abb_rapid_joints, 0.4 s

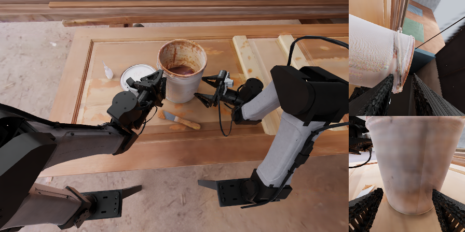R joints -6 128 39 84 -67 -3, 401 -152 79, 48 88 -5, 88 -48 -3, 89. L joints -37 103 33 70 -8 -107, 381 7 179, 87 -50 0, 15 26 95, 34. Camera 67 1 558, 40 -6 -92, -8 -100 3
T_ROB_R: MoveAbsJ [-5.6,128.0,39.3,84.1,-67.3,-2.5], vmax, fine, tool0;
T_ROB_R: g_MoveTo 89.3;
T_ROB_L: MoveAbsJ [-37.0,102.7,33.2,70.0,-7.9,-106.7], vmax, fine, tool0;
T_ROB_L: g_MoveTo 34.5;

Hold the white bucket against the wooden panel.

T_ROB_R: MoveAbsJ [-3.9,128.6,41.7,83.8,-64.1,-1.6], vmax, fine, tool0;
T_ROB_R: g_MoveTo 88.2;
T_ROB_L: MoveAbsJ [-36.1,105.0,35.7,68.4,-5.5,-106.2], vmax, fine, tool0;
T_ROB_L: g_MoveTo 33.7;
